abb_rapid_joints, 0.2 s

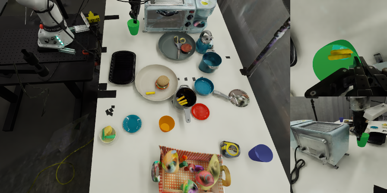R joints -9 11 18 -138 -22 145 52, 474 55 120, -3 -15 -99, 41 90 -15, 4. Camera 460 -863 844, 4 45 -89, 100 -8 1
MoveAbsJ [-9.3,11.4,18.0,-138.5,-22.4,144.8,52.2], vmax, fine, tool0;
g_MoveTo 3.7;

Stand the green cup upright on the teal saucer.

MoveAbsJ [-10.6,11.2,19.0,-138.2,-19.9,143.0,48.6], vmax, fine, tool0;
g_MoveTo 0.0;
